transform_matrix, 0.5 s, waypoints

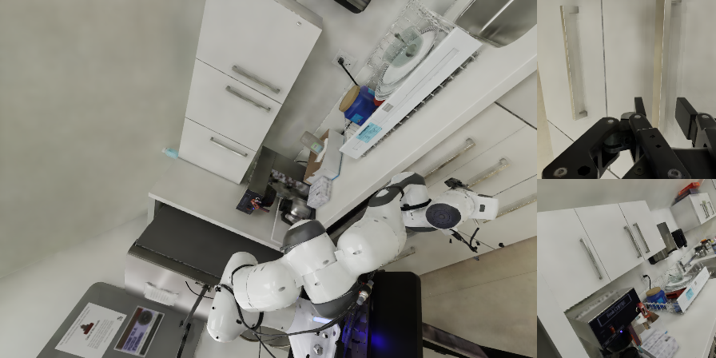R 546 -332 -237, 66 20 -72, 70 17 69, 35. Camera -19 -764 544, 50 85 -16, 30 -34 -89
matrix: -0.262 0.702 0.662 0.546 0.965 0.173 0.199 -0.332 0.025 0.691 -0.722 -0.237; gripper: 0.035

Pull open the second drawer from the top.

matrix: -0.259 0.675 0.691 0.603 0.966 0.182 0.184 -0.327 -0.002 0.715 -0.700 -0.275
